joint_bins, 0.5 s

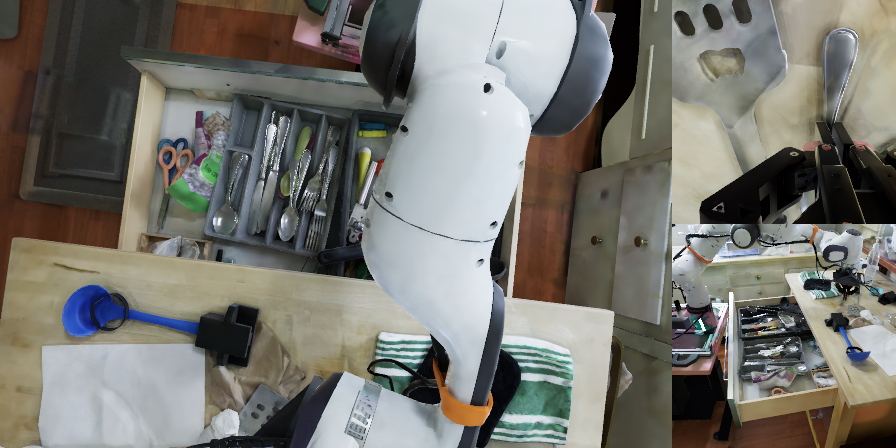R joints -4 46 4 -69 6 120 -64, 780 16 18, 10 15 -98, -86 51 -1, 7. Camera 477 -90 751, -3 -1 -100, -28 96 -1

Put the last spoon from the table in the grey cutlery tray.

127 114 128 129 128 113 130 1
